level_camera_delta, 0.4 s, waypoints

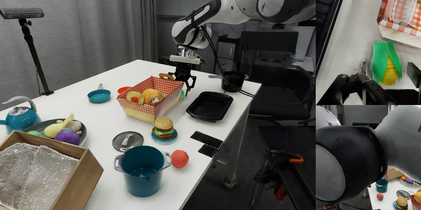R 96 441 905, -18 92 -36, -96 -9 26, 68. Camera 459, -1 48 87, 100 2 0

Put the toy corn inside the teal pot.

R503499496500499500460
